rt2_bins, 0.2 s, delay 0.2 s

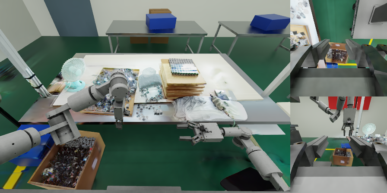R 438 -182 257, -2 100 -1, 100 2 1, 54. L 519 143 208, 1 10 -100, -100 0 -1, 40. Base. Camera 105 2 851, 71 0 -71, 1 -100 1

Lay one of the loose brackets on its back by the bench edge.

0 128 128 128 128 128 128 70 128 128 128 128 128 128 118 136 128 128
